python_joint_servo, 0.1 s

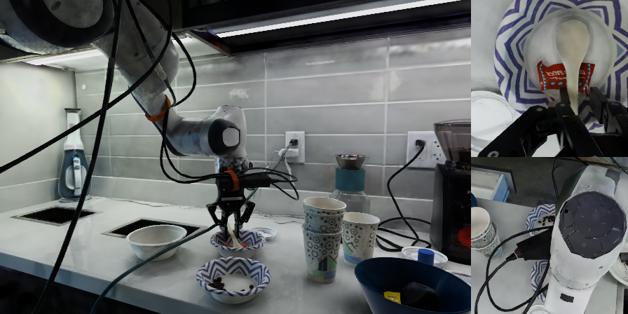R joints 13 34 9 -95 -8 128 -49, 631 245 39, -1 -1 -100, -97 23 1, 29. Camera 261 -408 323, 51 86 -9, 86 -51 -1
arm.servo_j([0.229, 0.593, 0.163, -1.665, -0.147, 2.235, -0.862])
arm.gripper.move(0.029)

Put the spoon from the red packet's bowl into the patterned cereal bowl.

arm.servo_j([0.222, 0.605, 0.162, -1.680, -0.150, 2.278, -0.875])
arm.gripper.move(0.028)
